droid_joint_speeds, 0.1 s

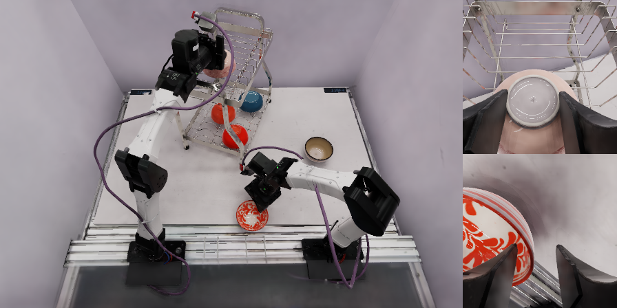R joints 49 89 53 -40 -12 8, 150 -75 46, 0 30 -95, 68 -70 -22, 40. L joints -23 116 132 -25 0 0, 544 76 413, 91 -39 -15, -39 -92 1, 52. Camera -173 18 949, 52 2 -86, -1 -100 -3

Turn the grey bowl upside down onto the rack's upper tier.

[-0.01, 0.01, 0.01, 0.01, 0.00, -0.01, 0.53, 0.02, 0.18, 0.05, 0.16, 0.07, -0.04, 0.87]
